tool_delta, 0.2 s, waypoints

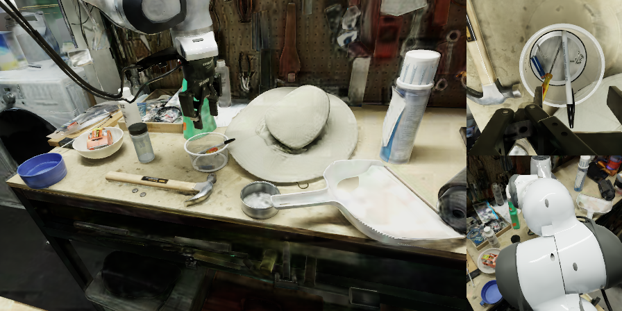R -92 311 627, 1 100 2, 48 -2 88, 69. Camera 441, -4 56 83, 100 8 0

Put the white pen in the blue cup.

R490507502502500499499
